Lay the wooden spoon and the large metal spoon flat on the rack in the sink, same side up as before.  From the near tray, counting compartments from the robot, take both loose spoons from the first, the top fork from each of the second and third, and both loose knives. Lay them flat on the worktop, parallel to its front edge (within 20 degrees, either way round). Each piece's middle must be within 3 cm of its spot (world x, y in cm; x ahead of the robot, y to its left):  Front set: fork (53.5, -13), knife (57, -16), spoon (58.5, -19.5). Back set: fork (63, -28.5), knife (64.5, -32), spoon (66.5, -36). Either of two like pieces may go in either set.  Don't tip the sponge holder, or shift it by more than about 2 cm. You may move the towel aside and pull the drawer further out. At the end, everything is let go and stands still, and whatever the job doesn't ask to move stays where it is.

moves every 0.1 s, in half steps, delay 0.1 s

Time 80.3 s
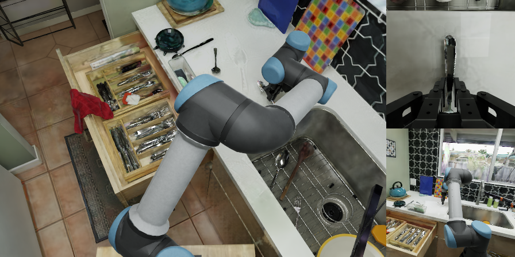C560 R578757437491600496411490455010

R503498499
hold
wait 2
R498512499
R498524499
R498524499
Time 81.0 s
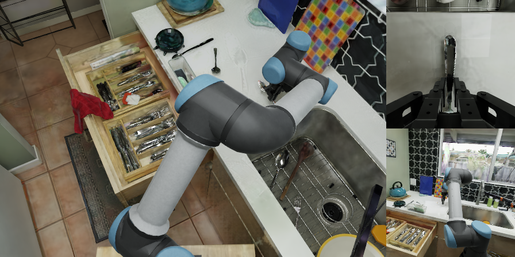C560 R579757437492600496411491455010

R498522499
R498514499
R498510499
R497506498499500502514
R498504499499500502511
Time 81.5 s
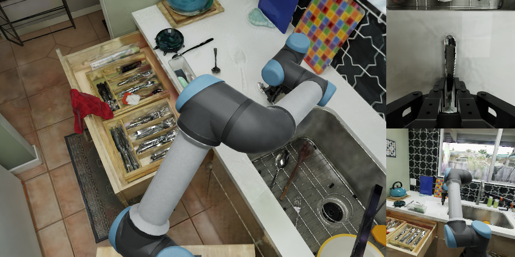C560 R579760437492600496411491455010

R498500499499500502511
R498498499499500502511
R499496502500500500507
R499496502
R501496503
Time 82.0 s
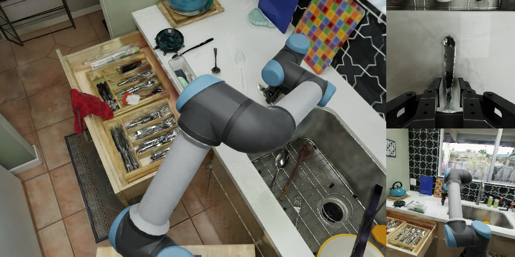C560 R578760436491599495411490455021

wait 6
R500484500
R500470500
R498438499
R498408499
R498382499500500500489
R498362499500500500489
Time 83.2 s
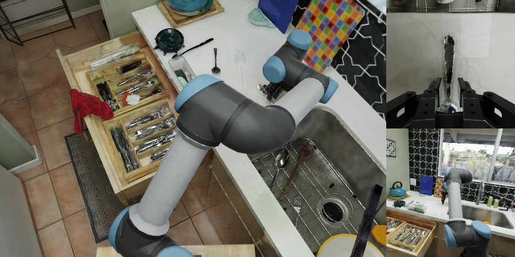C560 R579754437491600496411490455021

R498390499500500500489
R498420499
R498452499
R498474499
R498486499
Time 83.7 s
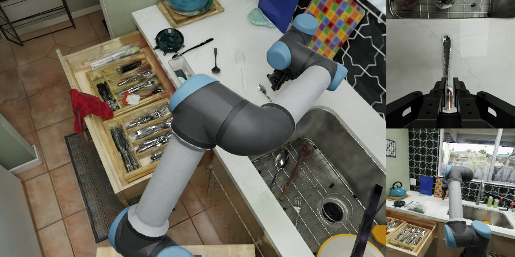C560 R579739437491600496411490455010

R498492499
R498496499
hold
hold
hold
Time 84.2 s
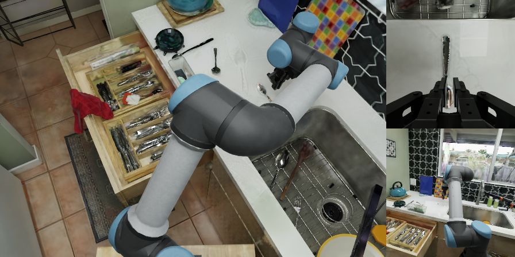C560 R578738437491600496411490455010

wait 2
R497502501
R490502501498504499500
R478502501498508499500
R464502502497514498500
R448502502497520498500
R432502502495526497500
R417502500493532496500
R402502498491538495500
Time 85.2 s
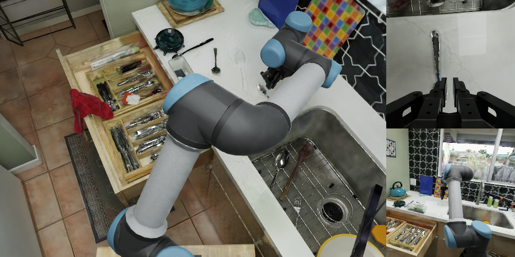C560 R571739437492600495407490464010

R389502495492544493500
R378504491491548492500
R366504486492554490500
R358506481492556490500
R352506475492560490500
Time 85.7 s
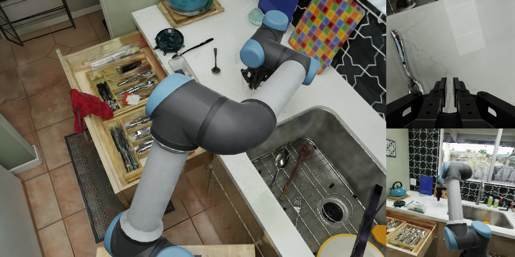C560 R555739437493599492401492485010

R348506471491562488500
R345508464491564488500
R343508456492566486500
R342510449492568486500
R343510443493568484500
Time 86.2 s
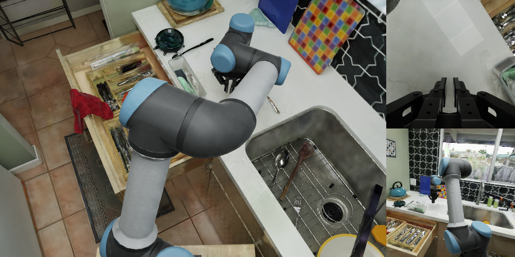C560 R531740432496599490402498518010

R347512437495568485500
R350512432495568485500
R357514427496566484500
R364514424496564484500
R370514421497562485500
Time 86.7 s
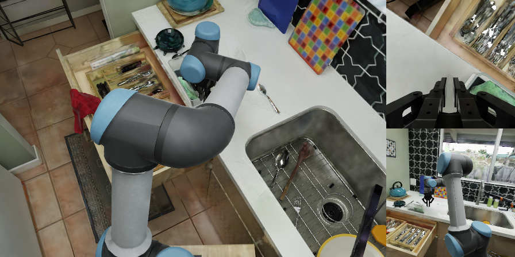C560 R506742422500599487416506554010

R378514419497560485500
R387514420499558486500
R398514421499556486500
R407514425499552486500
R419512429501546487500
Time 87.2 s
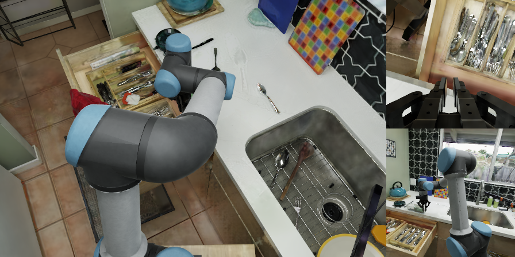C560 R488744410503599486437512577010

R429512435500542488500
R440510441502536489500
R451510450501530491500
R463508460501524491500
R475506471501516494500
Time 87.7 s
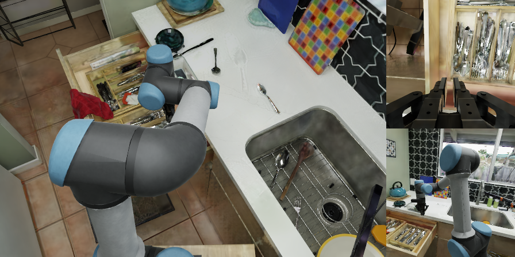C560 R478745401505599486454515588010

R485504482500510496500
R493502489499506497500
R499502495
hold
hold
